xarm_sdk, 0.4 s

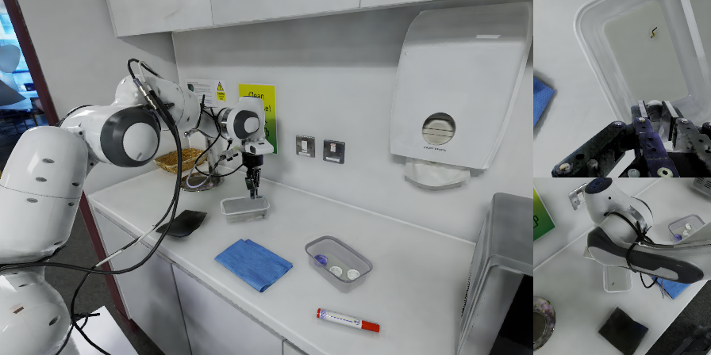R 670 119 86, -10 -7 -99, 85 51 -12, 20. Camera 58 -550 574, 65 64 -42, 69 -73 -4
arm.set_servo_cartesian([670.3, 119.4, 86.4, -173.0, 0.3, 121.2])
arm.set_gripper_position(198)

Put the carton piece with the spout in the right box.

arm.set_servo_cartesian([673.7, 120.4, 88.3, -173.1, 0.3, 120.8])
arm.set_gripper_position(2)
